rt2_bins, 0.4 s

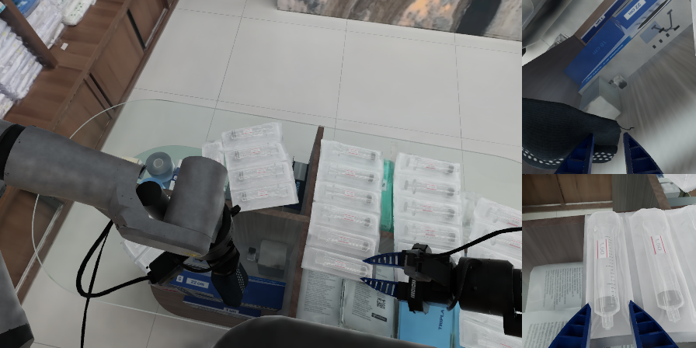R 280 -172 12, 7 81 -58, 100 -9 0, 29. L 261 130 19, 0 0 -100, 69 72 0, 24. Camera 130 20 730, 41 7 -91, 18 -98 0

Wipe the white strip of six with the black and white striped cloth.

0 128 128 128 128 128 128 255 128 128 128 128 127 128 255
